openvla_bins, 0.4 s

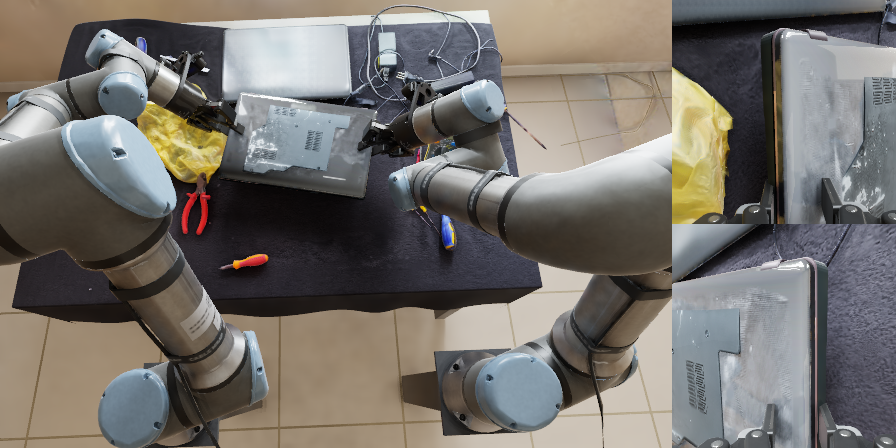R 73 -175 999, -62 14 77, 76 32 56, 32. L -238 -220 1018, 64 34 69, 75 -7 -66, 35. Camera 953, 0 -35 -94

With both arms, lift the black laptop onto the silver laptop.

125 110 135 128 126 124 84 125 114 133 129 126 125 73
